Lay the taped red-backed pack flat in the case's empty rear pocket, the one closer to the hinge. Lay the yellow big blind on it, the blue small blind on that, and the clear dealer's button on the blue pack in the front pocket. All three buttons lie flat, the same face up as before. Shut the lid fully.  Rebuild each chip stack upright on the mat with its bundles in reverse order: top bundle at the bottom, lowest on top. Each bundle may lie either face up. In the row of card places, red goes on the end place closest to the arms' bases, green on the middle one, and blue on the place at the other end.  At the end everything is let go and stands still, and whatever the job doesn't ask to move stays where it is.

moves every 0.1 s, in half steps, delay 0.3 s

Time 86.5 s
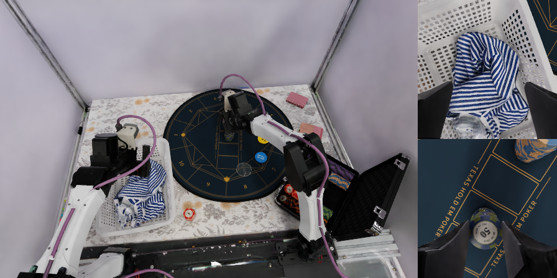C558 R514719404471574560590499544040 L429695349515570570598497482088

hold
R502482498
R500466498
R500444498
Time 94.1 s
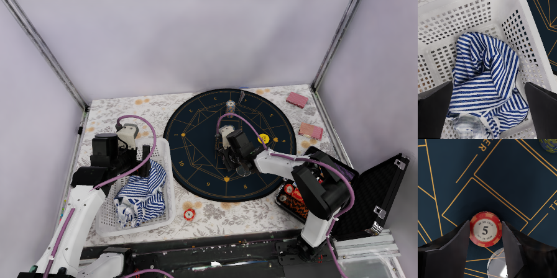C558 R512732370464577553583499556039 L429695349515570570598497482088

R496504504
R498504500
hold
hold
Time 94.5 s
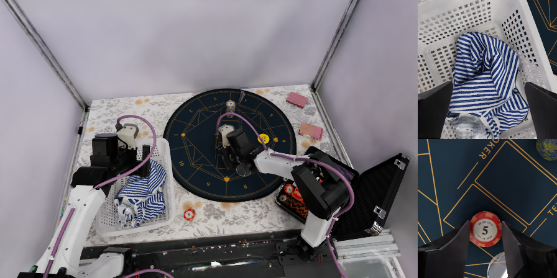C558 R511731372463575555583499556039 L429695349515570570598497482088

hold
hold
hold
R502498500500500500521
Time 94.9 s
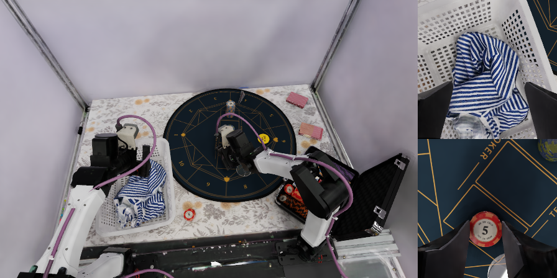C558 R510732372462575555582499557039 L429695349515570570598497482088

R502498500500502500521
R502498500500502500519
hold
R502482500
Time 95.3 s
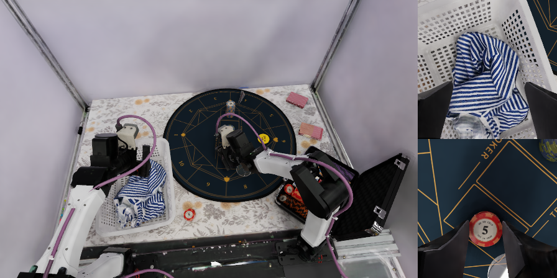C558 R510732372462575555582499558049 L429695349515570570598497482088

R502466500
R502444500
R500420502
R476410480504494502500
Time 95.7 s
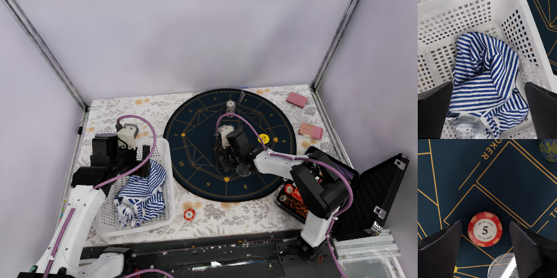C558 R510732372462575555582499558059 L429695349515570570598497482088

R456414456504486502500
R432436409502470500500
R411452377500458498500
R403458360500448498500
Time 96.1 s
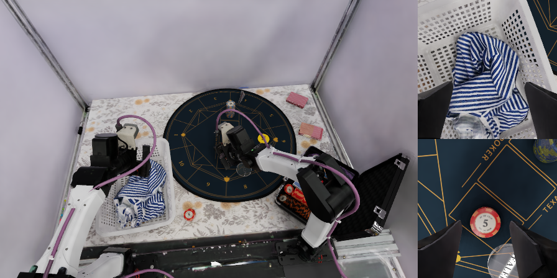C558 R510725371462575554581499558059 L429695349515570570598497482088

R405466354500442498500
R410476353498438498500
R412482351498434498500
R412486353498438498500
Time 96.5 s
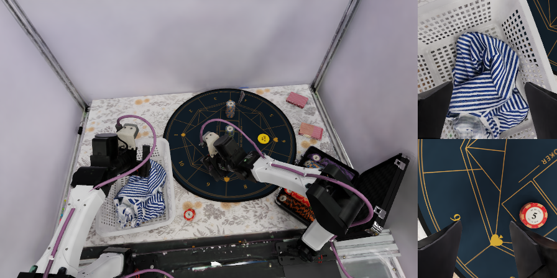C558 R496718354451574546567499574059 L429695349515570570598497482088

R409484355500440498500
R415490377500452500500
R421500398500462500500
R452518439500478500500
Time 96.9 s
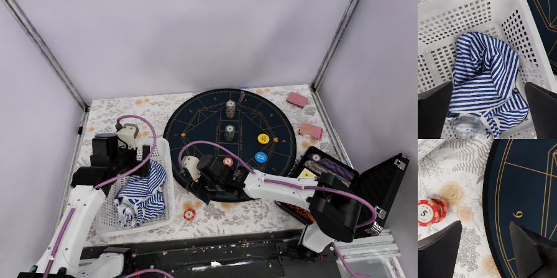C558 R483718334441575529543499590059 L429695349515570570598497482088

R471522469500488500500
R479508492
R484500496
R490502495
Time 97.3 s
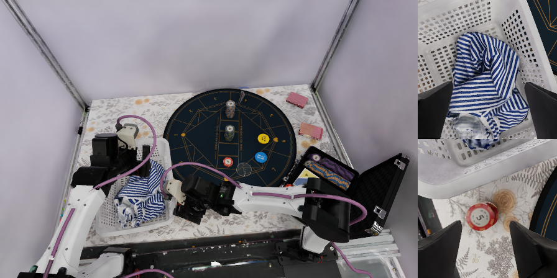C558 R472720316437576514521499598059 L429695349515570570598497482088

R492502495
R493502493
R495502493
R494502495
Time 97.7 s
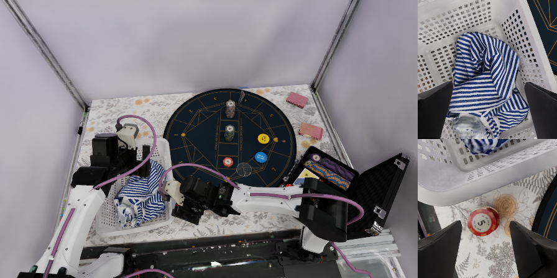C558 R470720316436575515521499598059 L429695349515570570598497482088

R496500498
R496498498
R496496498
R496494500
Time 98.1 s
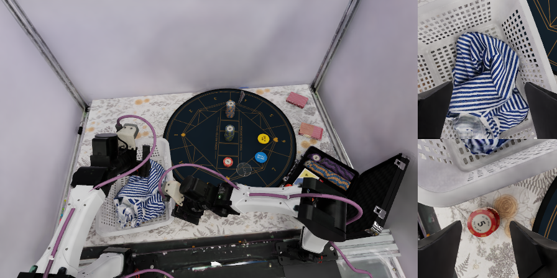C558 R470721316436575514520499598059 L429695349515570570598497482088

R496494500
R496494500
R496494500
R496494500
R496494500
R496496500
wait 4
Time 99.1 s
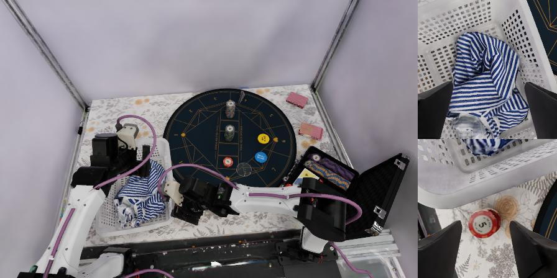C558 R470721315435575514520499598059 L429695349515570570598497482088

R500510498
R501520494
R501538494
R503556494
R508562497
R514560497
R514538497
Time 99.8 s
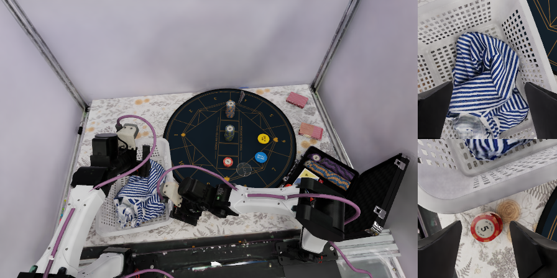C558 R468721315434574514519499598059 L429695349515570570598497482088

R512522499
R512518499
R516520498
R516520498
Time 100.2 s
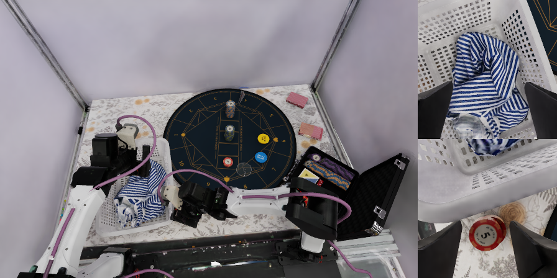C558 R468727314435575513518499598059 L429695349515570570598497482088

R518522498498504496500
R516520498498504496500
R510512499
hold
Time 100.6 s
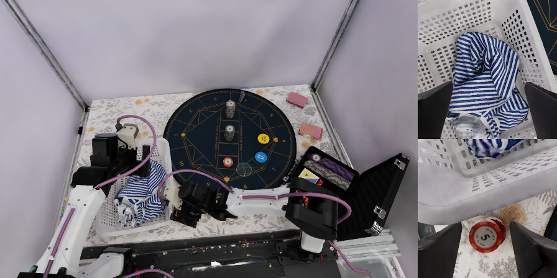C558 R468727315434574513518499598059 L429695349515570570598497482088

hold
hold
hold
hold
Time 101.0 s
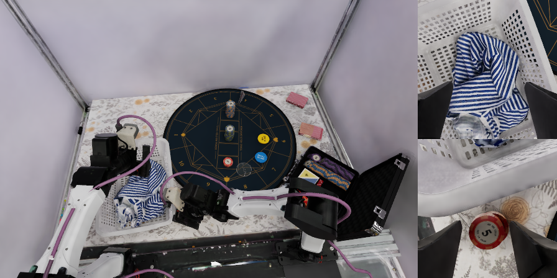C558 R469729314435575513519499598059 L429695349515570570598497482088

hold
R502500500500500500466
R502500500500500500466
R502500500500500500475
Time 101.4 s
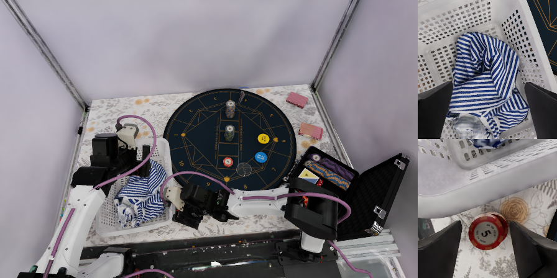C558 R469729314435575514520499598059 L429695349515570570598497482088

R502498500500500500487
R502500500500500500487
R500498500500500500487
R502484500
